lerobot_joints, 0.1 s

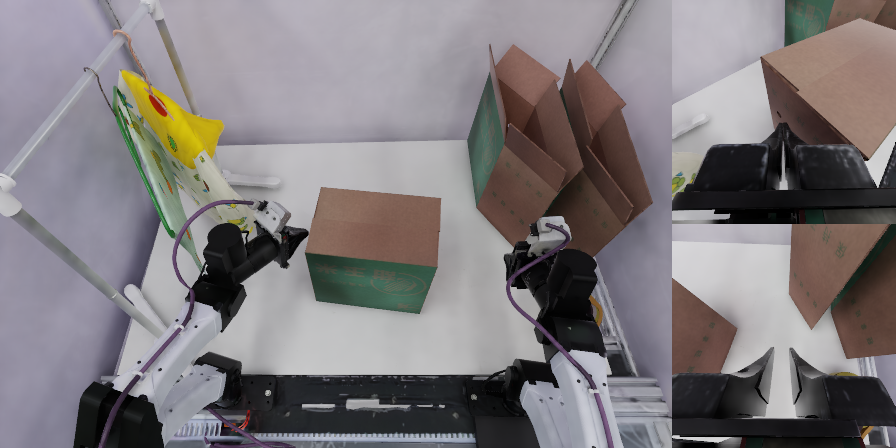R joints -7 33 24 -15 -11 -4, 259 -307 169, 92 8 -39, 8 -100 -2, 22. L joints -16 53 26 17 27 5, 292 142 212, 71 -68 -16, -69 -72 1, 0. Camera -147 24 953, 53 5 -85, 3 -100 -5
{"right_j1.pos": -6.9, "right_j2.pos": 32.6, "right_j3.pos": 24.1, "right_j4.pos": -14.6, "right_j5.pos": -10.5, "right_j6.pos": -3.7, "right_grip.pos": 26, "left_j1.pos": -15.8, "left_j2.pos": 53.1, "left_j3.pos": 26.5, "left_j4.pos": 16.6, "left_j5.pos": 27.0, "left_j6.pos": 4.6, "left_grip.pos": 0}

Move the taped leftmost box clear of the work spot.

{"right_j1.pos": 7.6, "right_j2.pos": 32.4, "right_j3.pos": 22.9, "right_j4.pos": -4.5, "right_j5.pos": -7.0, "right_j6.pos": -1.2, "right_grip.pos": 16, "left_j1.pos": -15.8, "left_j2.pos": 53.1, "left_j3.pos": 26.5, "left_j4.pos": 16.7, "left_j5.pos": 27.0, "left_j6.pos": 4.6, "left_grip.pos": 0}
